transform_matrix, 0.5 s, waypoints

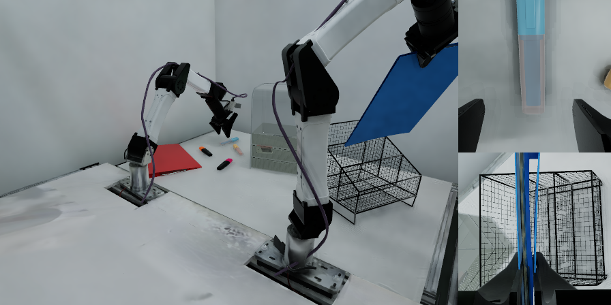R 290 -434 460, 86 -11 -50, -41 -75 -52, 6. L 543 373 60, 56 -9 -83, -16 -99 0, 62. Camera -548 -538 516, 72 58 -37, 63 -78 0
right matrix: 0.319 -0.405 0.857 0.290 -0.650 -0.751 -0.113 -0.434 0.690 -0.521 -0.503 0.460; gripper: 0.006
left matrix: 0.816 -0.161 0.555 0.543 -0.132 -0.987 -0.091 0.373 0.563 0.001 -0.827 0.060; gripper: 0.062

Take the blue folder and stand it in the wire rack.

right matrix: 0.296 -0.390 0.872 0.292 -0.653 -0.749 -0.113 -0.430 0.697 -0.537 -0.476 0.448; gripper: 0.000
left matrix: 0.816 -0.161 0.556 0.543 -0.132 -0.987 -0.091 0.373 0.563 0.001 -0.826 0.060
